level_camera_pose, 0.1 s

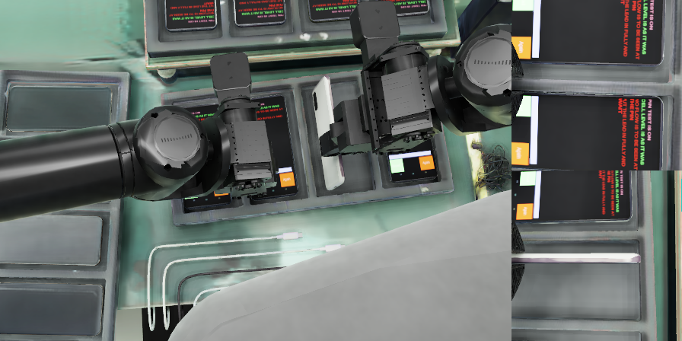R 115 853 193, -17 99 0, 98 17 12, 9. L -17 902 152, -1 100 1, 99 0 14, 11. Camera 929, 0 98 19, 100 0 0
R529713298483599500598517512009 L496726288499600501599500514011

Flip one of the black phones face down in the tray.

R527713297475597499596525513000 L496726288499600501599500514000
